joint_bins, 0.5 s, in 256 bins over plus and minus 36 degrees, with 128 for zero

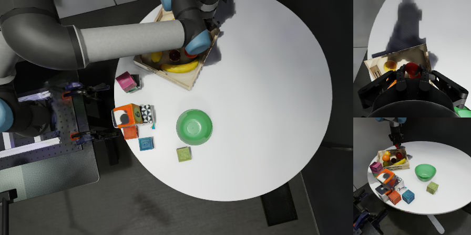R joints -174 -41 63 -112 -90 -28, 766 215 133, 0 0 -100, 56 -83 0, 40. Camera 562 -201 990, 2 8 -100, 97 -22 0

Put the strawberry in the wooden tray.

128 128 128 128 128 128 1
